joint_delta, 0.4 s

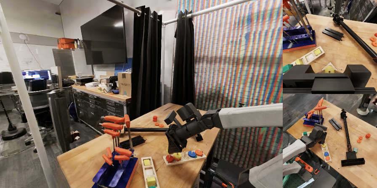R joints 0 64 42 -22 -11 -11, 298 26 72, 70 20 -69, 28 -96 1, 34. Camera 62 454 470, 69 -68 -24, -71 -71 -2

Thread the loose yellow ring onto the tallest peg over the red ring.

R523564582392535507496
